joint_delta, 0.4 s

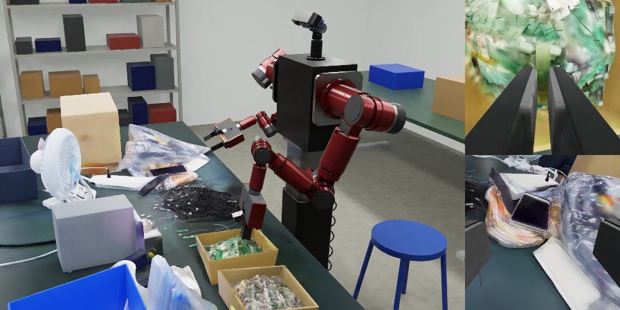R joints 52 -92 78 115 -51 -15 -153, 286 -440 136, 92 -2 -39, 10 -95 29, 78. L joints -106 -101 110 -111 6 120 -10, 419 357 95, 16 -6 -98, -16 -99 3, 8. Camera 945 1676 884, -32 -88 -34, -94 34 0

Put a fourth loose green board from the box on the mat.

L516488536509510408510496
